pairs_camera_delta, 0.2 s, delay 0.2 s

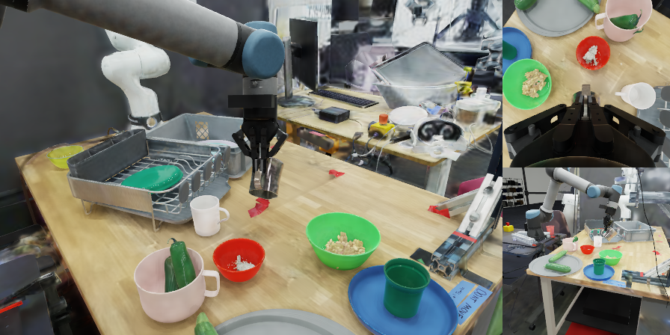R 20 -2 776, 0 99 16, -95 -4 30, 5. Camera 521, -5 -90 -42

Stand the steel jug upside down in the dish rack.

position x=-2 y=-29 z=-16 rotation rx=+18.5 ry=+2.9 rz=-5.0 grip=-5
